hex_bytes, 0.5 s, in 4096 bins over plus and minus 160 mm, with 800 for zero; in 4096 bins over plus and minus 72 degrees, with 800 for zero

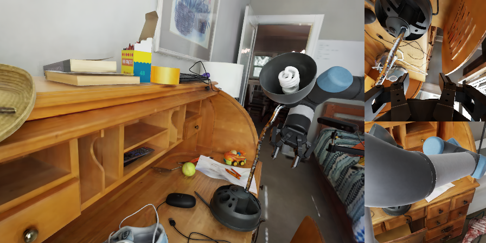R 346 242 569, -44 69 -57, 89 24 -39, 50. Camera 645, 2 26 97, 100 -10 0

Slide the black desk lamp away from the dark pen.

95166682782D74C8AA696
